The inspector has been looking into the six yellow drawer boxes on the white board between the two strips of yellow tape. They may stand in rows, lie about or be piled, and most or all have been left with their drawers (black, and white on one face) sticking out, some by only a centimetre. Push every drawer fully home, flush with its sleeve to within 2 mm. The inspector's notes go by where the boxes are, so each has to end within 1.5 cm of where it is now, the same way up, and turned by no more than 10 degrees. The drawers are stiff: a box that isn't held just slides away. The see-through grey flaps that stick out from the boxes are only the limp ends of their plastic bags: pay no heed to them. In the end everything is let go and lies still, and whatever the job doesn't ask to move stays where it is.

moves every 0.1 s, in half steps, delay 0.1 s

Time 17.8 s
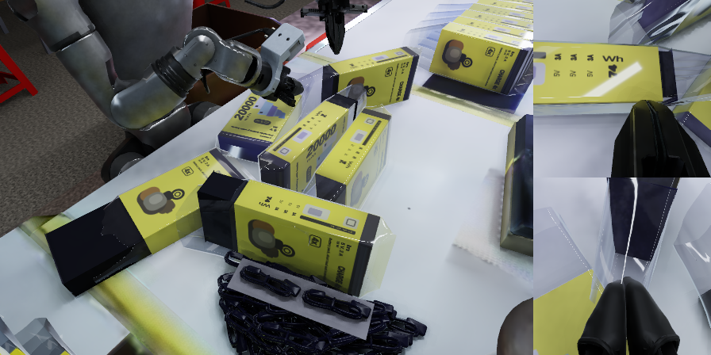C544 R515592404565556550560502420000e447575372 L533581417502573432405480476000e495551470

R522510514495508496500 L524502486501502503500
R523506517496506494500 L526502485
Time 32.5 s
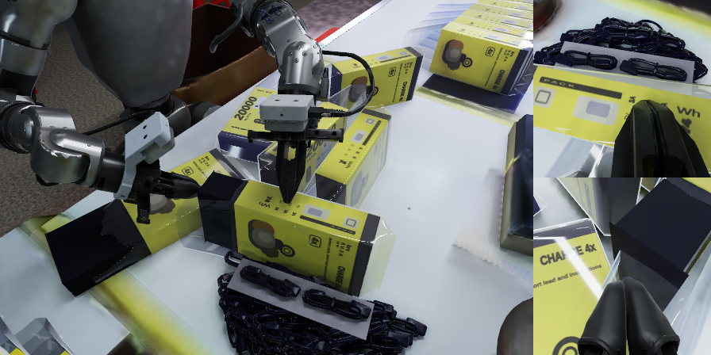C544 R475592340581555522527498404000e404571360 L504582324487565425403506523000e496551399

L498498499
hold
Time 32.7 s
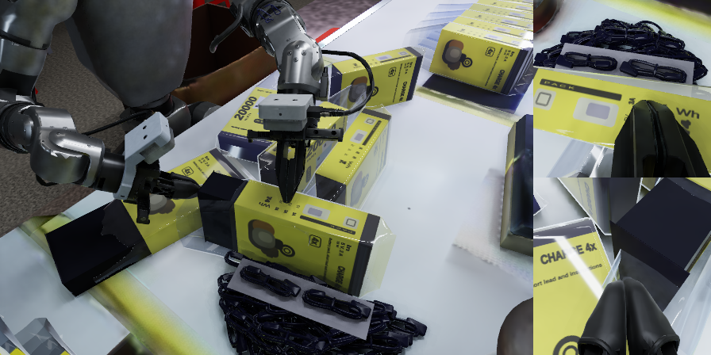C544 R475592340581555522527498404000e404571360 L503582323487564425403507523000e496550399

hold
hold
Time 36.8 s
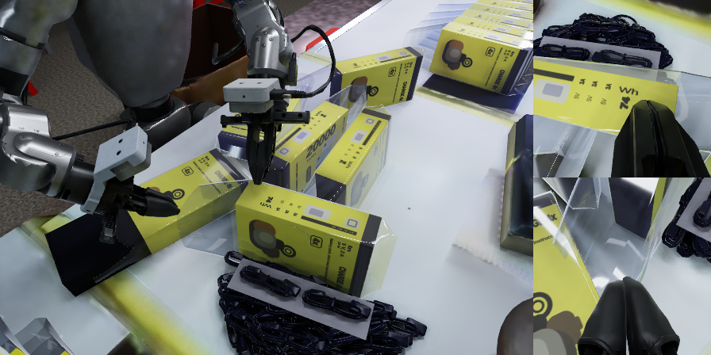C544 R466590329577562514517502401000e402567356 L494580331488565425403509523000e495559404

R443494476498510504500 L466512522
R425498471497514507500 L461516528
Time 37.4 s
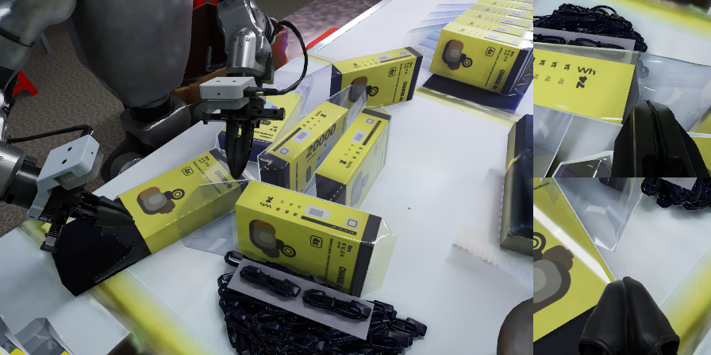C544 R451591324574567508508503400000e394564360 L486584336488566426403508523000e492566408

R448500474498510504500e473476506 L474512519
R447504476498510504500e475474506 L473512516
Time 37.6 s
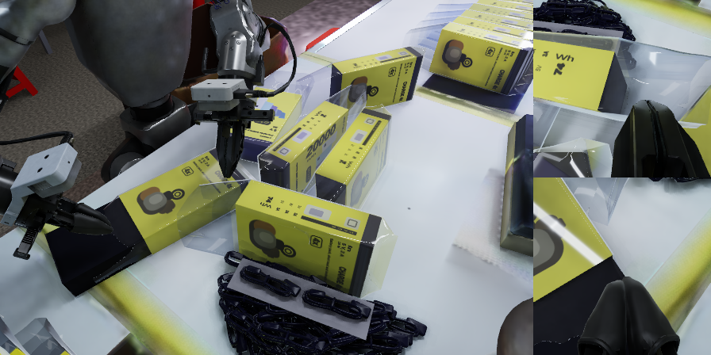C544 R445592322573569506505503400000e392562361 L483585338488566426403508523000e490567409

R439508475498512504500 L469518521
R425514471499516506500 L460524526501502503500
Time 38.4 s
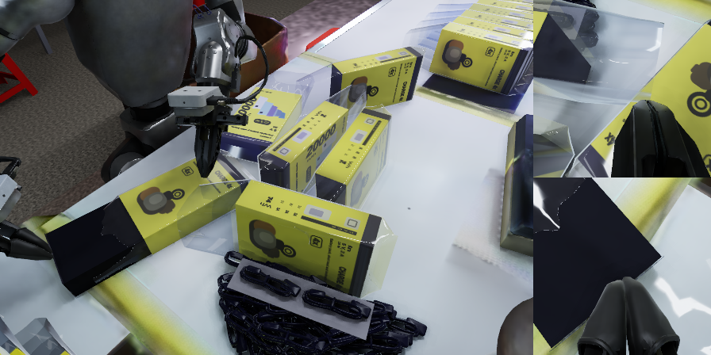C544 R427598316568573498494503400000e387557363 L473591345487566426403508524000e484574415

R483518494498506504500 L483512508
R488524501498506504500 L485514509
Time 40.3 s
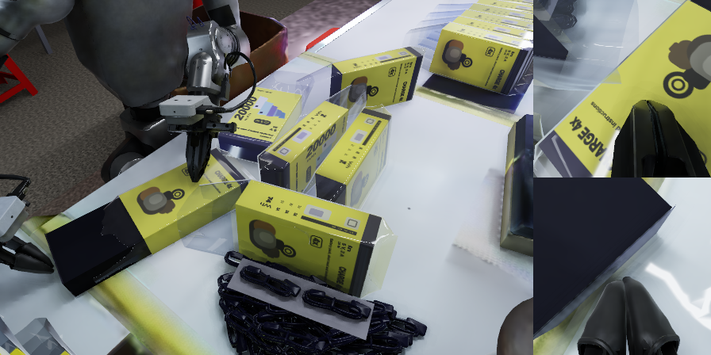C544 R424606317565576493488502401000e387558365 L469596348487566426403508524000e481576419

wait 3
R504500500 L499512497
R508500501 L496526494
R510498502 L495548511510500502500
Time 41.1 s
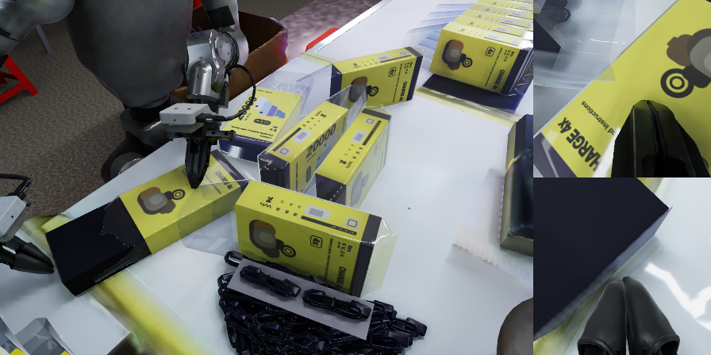C544 R425606317565576493487502401000e387558365 L469599347486565425403507524000e480577420

R531500523503496497500 L497556536525502503500
R553498537504494495500 L499552537525502503500
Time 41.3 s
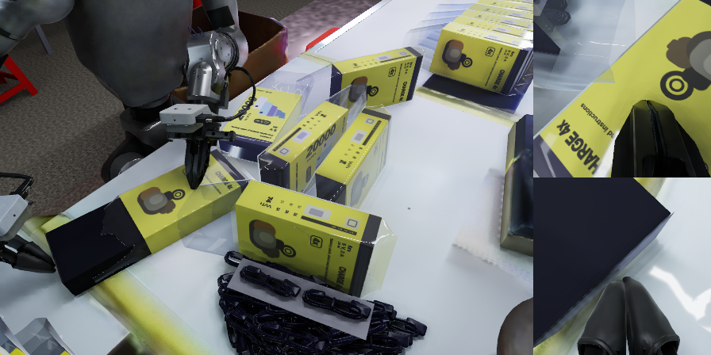C544 R426606317565576492486502401000e387558366 L468599347486564425403507524000e480577420

R571494552505492494500 L497550536525500503500
R568494553506488492500 L497550536525500503500
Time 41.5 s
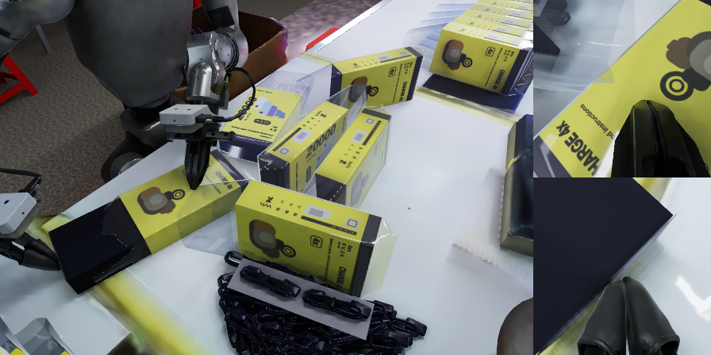C544 R429606320564576492485501401000e387559367 L468599347486564425403507524000e480577420

R570494553506490492500 L497550536525500503500
R572492554505492494500 L500550535524502500500
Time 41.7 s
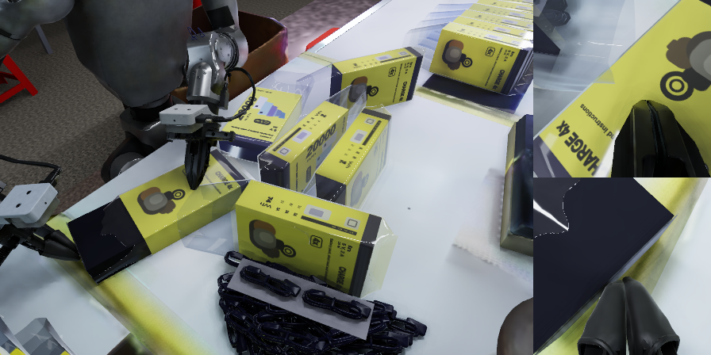C544 R433606323564576492486502401000e387560368 L468599347486564425403507524000e480577420

R573492557505492494500 L500550535524500500500
R555492542503490493500 L499550537525500503500
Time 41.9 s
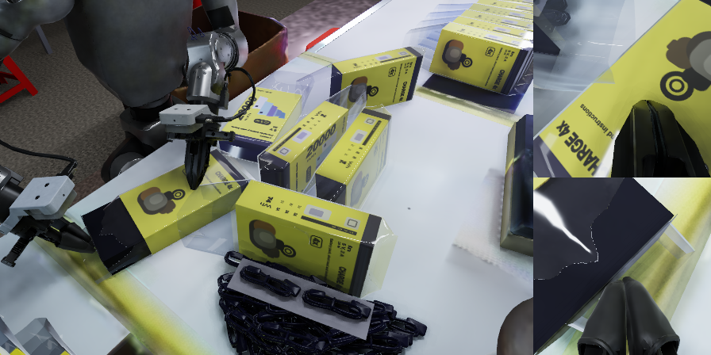C544 R438606327564576492485503401000e387561369 L468599347486564425403507524000e480577420

R551492538503490493500 L500550535525500503500
R549492537503490493500 L500550535525500503500
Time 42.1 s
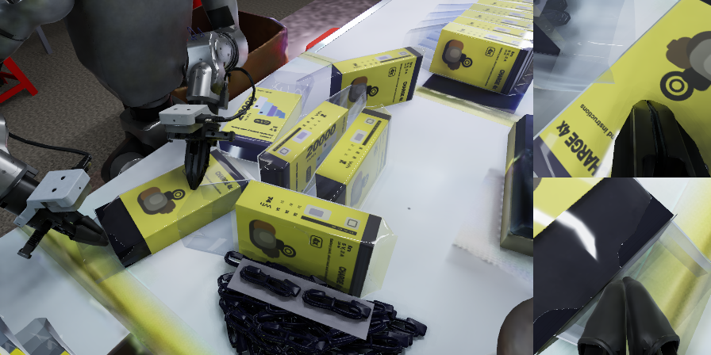C544 R440606328564576493485503401000e388562369 L468599347486564425403507524000e480577420

R551492538503490493500 L500550535525500503500
R544492533503490493500 L499552537525500503500
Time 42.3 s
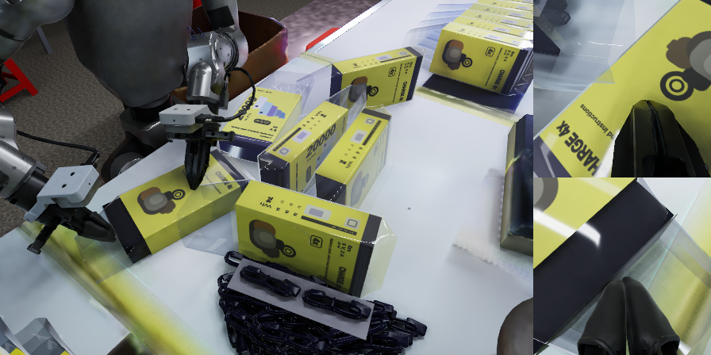C544 R443606330564576493485503401000e388562369 L468599347486564425403507524000e480577420

R541492531503490493500 L499552537525500503500
R537492530503490493500 L500550535525500503500
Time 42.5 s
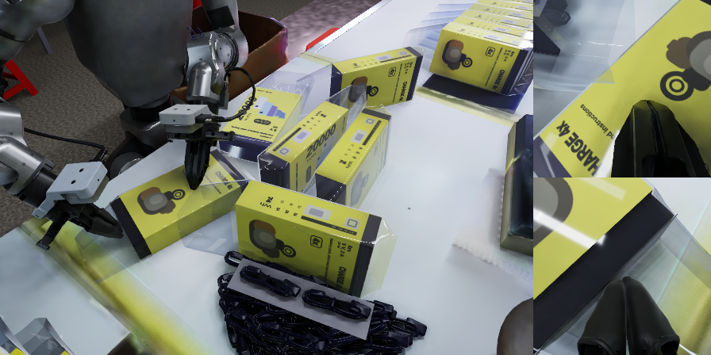C544 R445606331564577493486503401000e389563369 L468599347486564425403507524000e480577420

R534492526501490492500 L500550535525500503500
R532492525501490492500 L500552535525500503500
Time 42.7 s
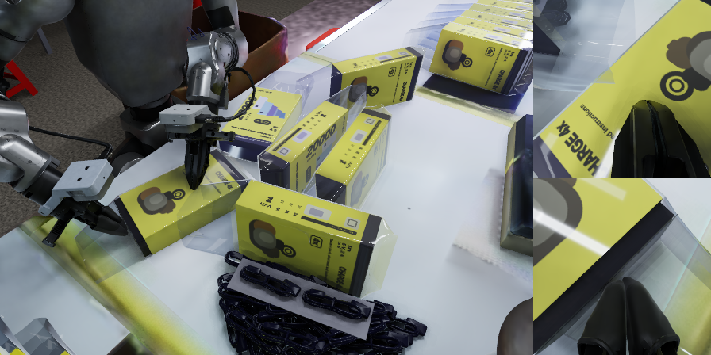C544 R446606332564577493486503401000e389563369 L468599347486564425403507524000e480577420

R532492525503490493500 L499552537525500503500
R532492525503490493500 L500550535525500503500
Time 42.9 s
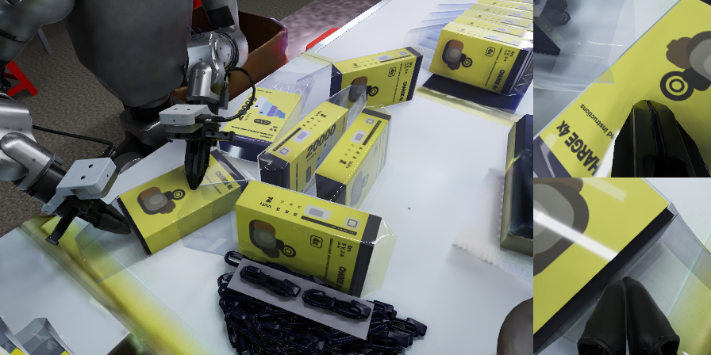C544 R447606333564576493486503401000e389564369 L468599347486564425403507524000e480577420

R531492525503492493500 L500550535525500503500
R528492521501492492500 L500550535525500503500
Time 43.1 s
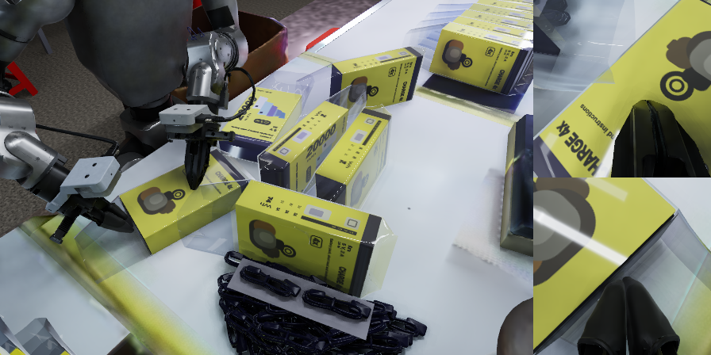C544 R448606333564577493486503401000e390564369 L468599347486564425403507524000e480577420

R524492520501490492500 L499552537525500503500
R524492520503490493500 L499552537525500503500
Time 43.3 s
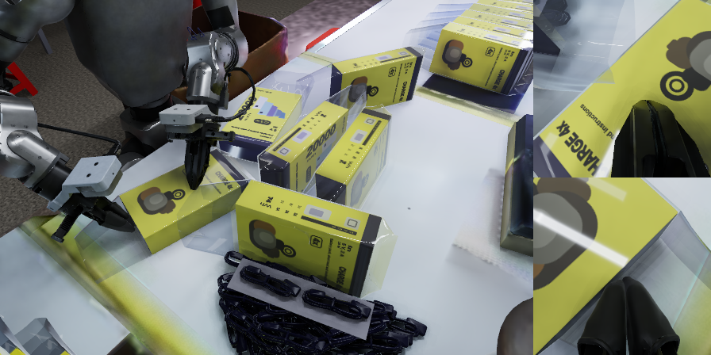C544 R448606333564577493485503401000e390564369 L468599347486564425403507524000e480577420

R524492520504490491500 L500550535525500503500
R524492520504490491500 L500550535523500502500
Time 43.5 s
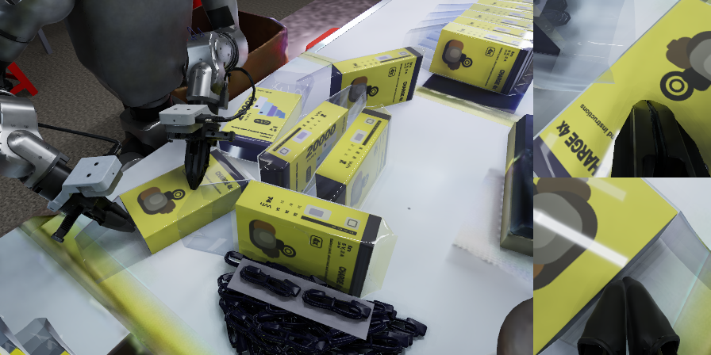C544 R448606333564577493485503401000e390564369 L468599347486564425403507524000e480577420

R524490520504490491500 L500550535525500503500
R524490520504490491500 L500550535523500502500
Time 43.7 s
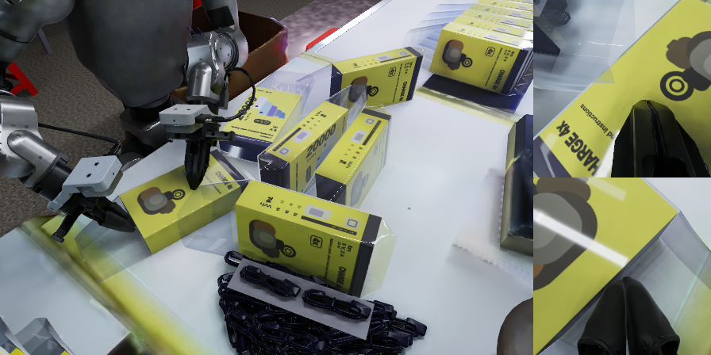C544 R448606333564577493485503401000e390564369 L468599347486564425403507524000e480577420

R524492520504490491500 L500550535525500503500
R524492520504490491500 L500550535523500502500
R509494509501492494500 L501522522515500500500
R495496496500494496500 L503494508507500499500
R481498485498496499500 L505472498499500497500
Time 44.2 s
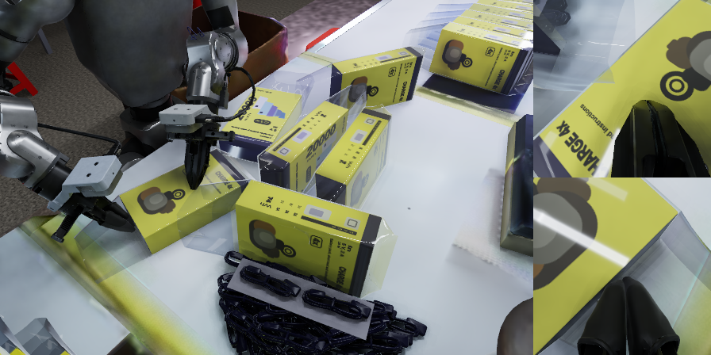C544 R448605334565576494487503401000e389564369 L468599347487566426403507524000e480577420

R481500483 L507476494
R474478480 L508466501
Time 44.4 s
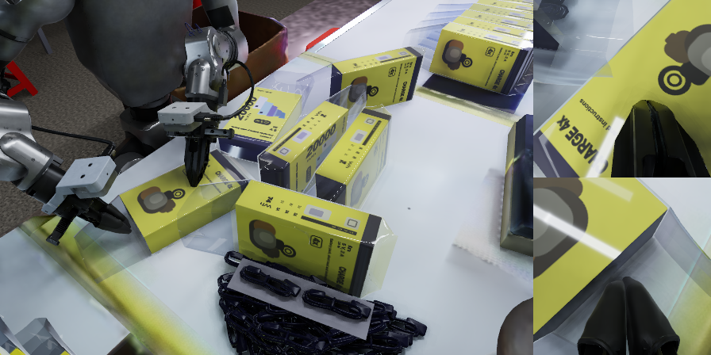C544 R446605331564576493487502401000e389563369 L469597347487566426403508524000e480576419

R466458478 L509466515
R465448476 L511464520
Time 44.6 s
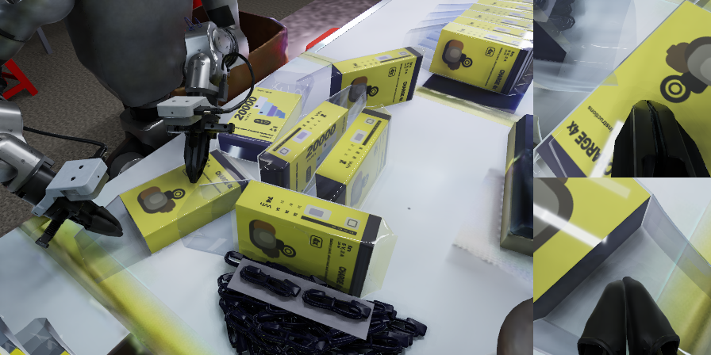C544 R442602329564577493487502401000e387561369 L469594348487565426403508524000e481576419

R479464484 L509478515
R487466490501498498540 L510488517501500503540
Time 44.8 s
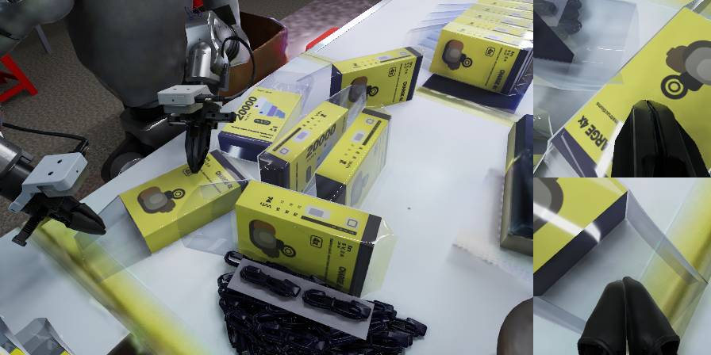C544 R440598328564576493487501401000e386559368 L470591349488565425403509524000e482576419

R490466493501498498540 L509494519501500503540
R491464496501500498540 L511494520501500503540
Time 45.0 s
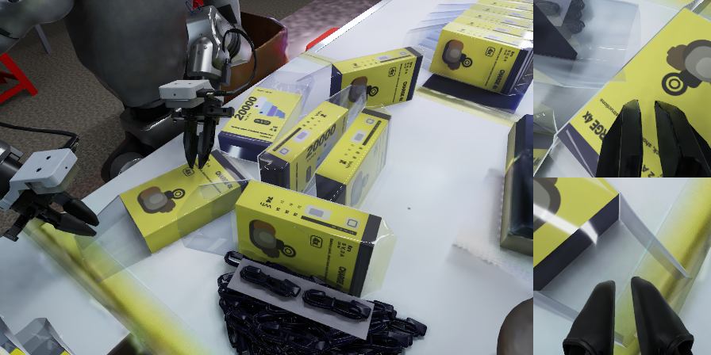C544 R438596327564577493487502401030e385558368 L471591351488565425403509524030e482576420

R495468498501500498540 L507494519502500501540
R496474498501498498538 L506496516502500501539
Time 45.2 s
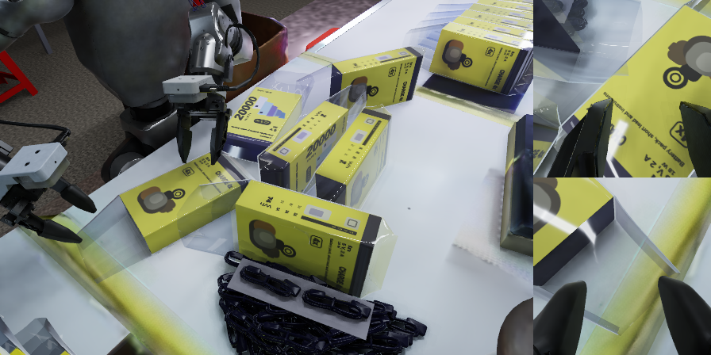C544 R437593326564576492486502401058e385556367 L472590352488565425403509524058e483576420

R496480498500498500523 L505498513502500501524
R498484499501498498508 L504500511501500503509
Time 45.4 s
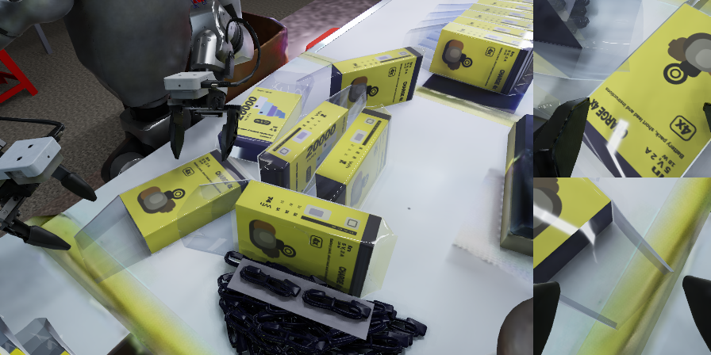C544 R437591326564576492486502401080e385556367 L472589353488565425403509524079e483576421

R498484499 L505502509
R498486499 L505502509
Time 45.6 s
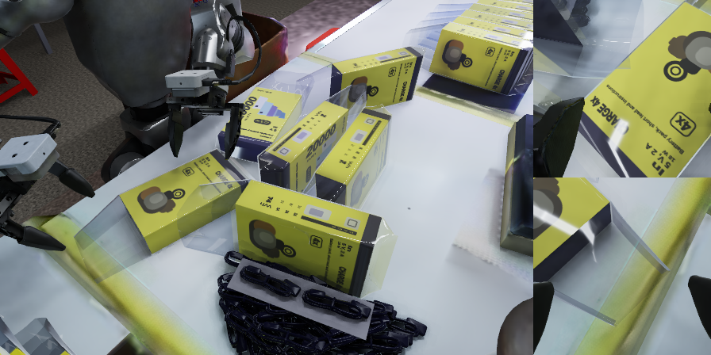C544 R437590326565576493487502401081e384555367 L472589354488565425403508523080e483577422

R496486498 L505500509
R497488501 L503500508
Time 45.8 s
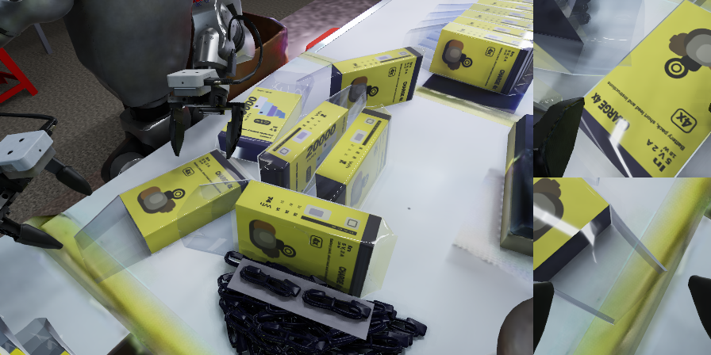C544 R436589325565576493487502401081e384555367 L473589355487565425403508523080e484577422

R497492501 L501502507
R501496503 L502502505
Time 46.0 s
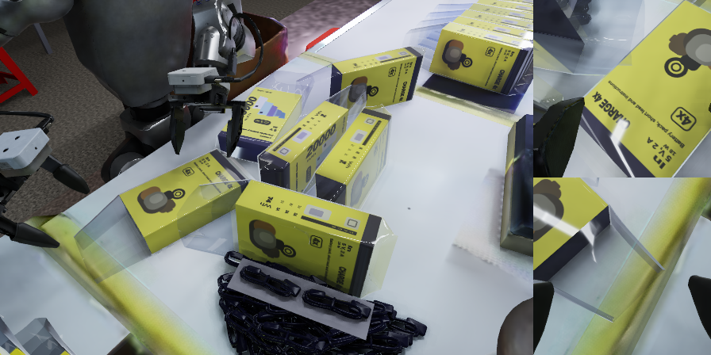C544 R436588325565576493486502401081e384554367 L473589355487565425403508523080e484577422

R504498502 L503502503
R504498502 L501504503
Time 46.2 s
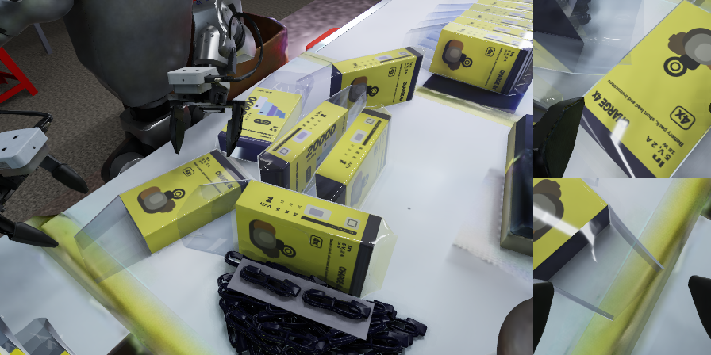C544 R436588325565576493486502401081e384554367 L473589355487565425403508523080e484577422

L501504503
hold
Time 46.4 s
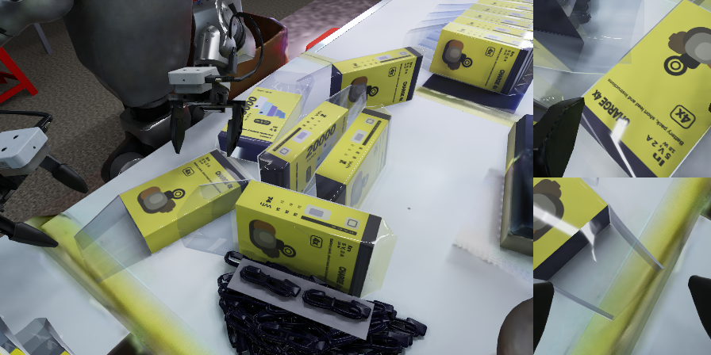C544 R436588325565576493487502401081e384554367 L473589355487565425403508524080e484577423

hold
hold
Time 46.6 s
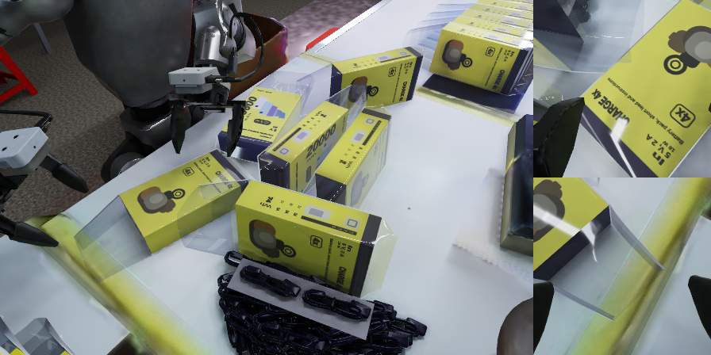C544 R436588325565576493487502401081e384554367 L473589355487565425403508524080e484577423

hold
hold
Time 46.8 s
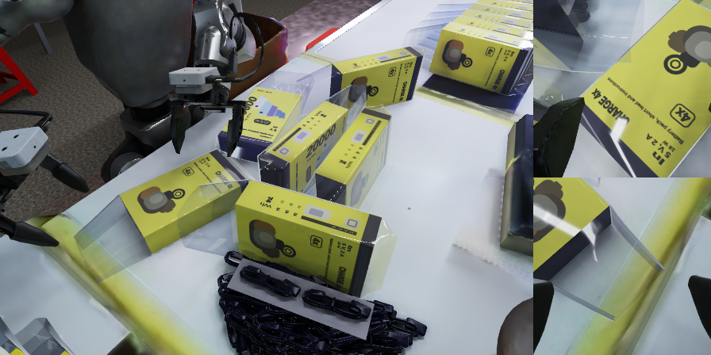C544 R436588325565576493487502401081e384554367 L473589355487565425403508524080e484577423

hold
hold
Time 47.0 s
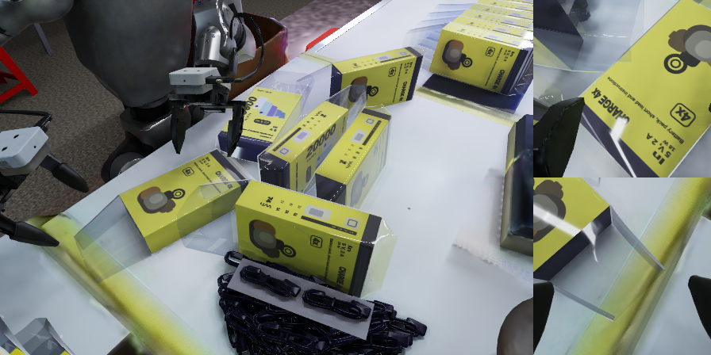C544 R436588325565576493487502401081e384554367 L473589356487565425403508524080e484577423

hold
hold
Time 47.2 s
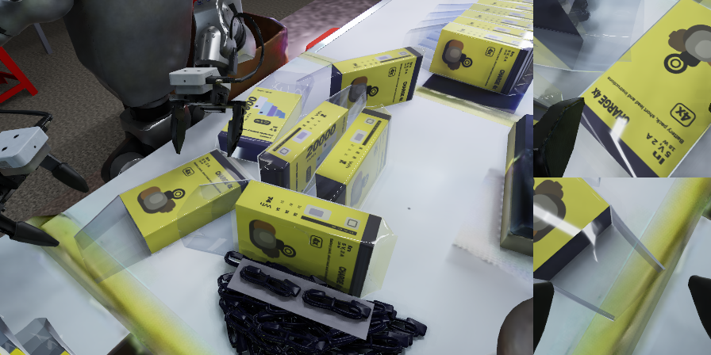C544 R436588325565576493487502401081e384554367 L473589356487565425403507524080e484577423

hold
hold
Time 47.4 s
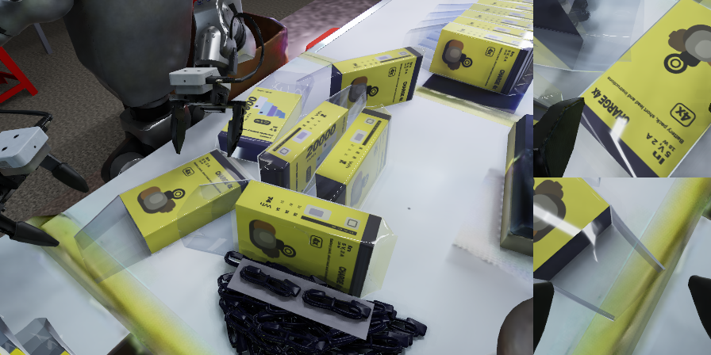C544 R436588325565576493487502401081e384554367 L473589356487565425403507524080e484577423

hold
hold
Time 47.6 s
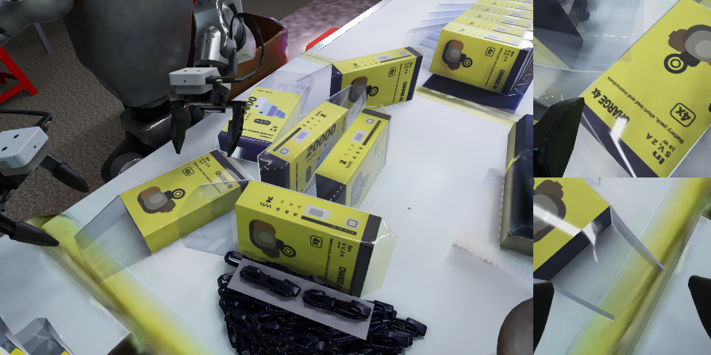C544 R436588325565576493487502401081e384554367 L473589356487565425403507524080e484577423

hold
hold
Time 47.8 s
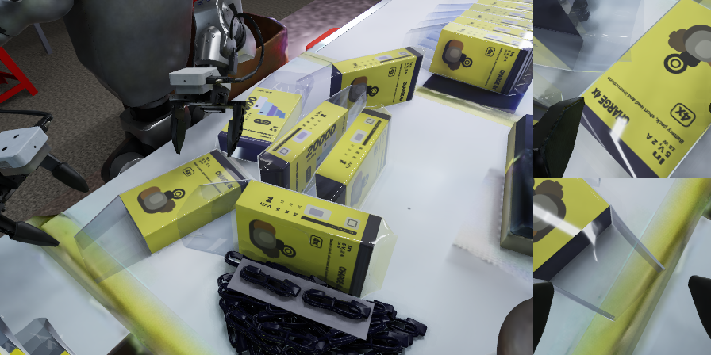C544 R436588325565576493487502401081e384554367 L473589356487565425403508524080e484577423

done
